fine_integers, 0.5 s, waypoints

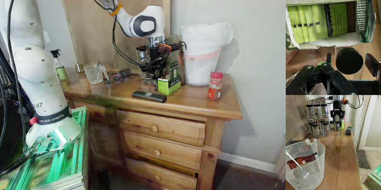R 522 114 87, -2 2 -100, -92 -39 1, 60. Camera 214 -590 360, 25 86 -45, 94 -33 -10
52248,11405,8671,-26093,17384,367,6018

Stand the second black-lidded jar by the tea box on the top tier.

52183,11593,6994,-25951,17419,527,5965
